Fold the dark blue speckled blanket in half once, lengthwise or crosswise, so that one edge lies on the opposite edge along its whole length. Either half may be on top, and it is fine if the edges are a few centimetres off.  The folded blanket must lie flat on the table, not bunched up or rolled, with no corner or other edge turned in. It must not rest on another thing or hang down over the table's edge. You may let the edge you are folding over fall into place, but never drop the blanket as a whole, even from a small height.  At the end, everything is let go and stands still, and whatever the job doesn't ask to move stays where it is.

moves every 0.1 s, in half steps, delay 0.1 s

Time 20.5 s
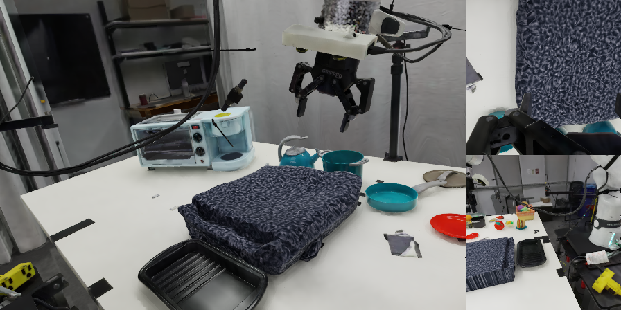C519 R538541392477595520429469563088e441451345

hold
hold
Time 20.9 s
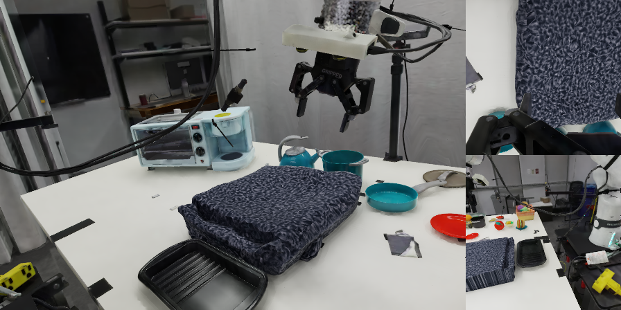C519 R538541392477595520429469563088e441451345

hold
hold
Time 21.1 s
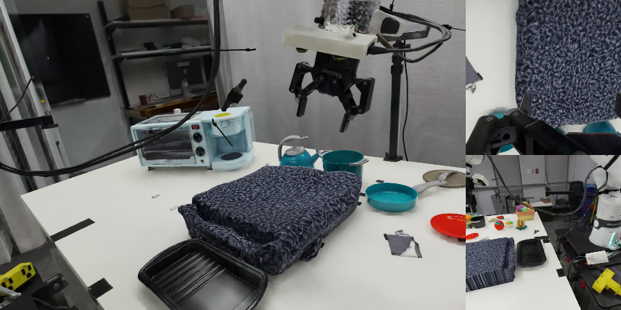C519 R538541392477595520429469563088e441451345

hold
hold
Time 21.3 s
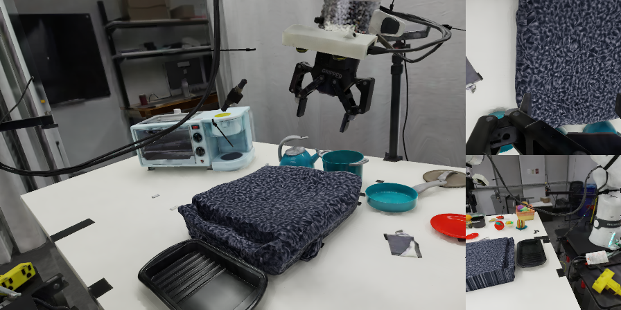C519 R538541392477595520429469563088e441451345

done
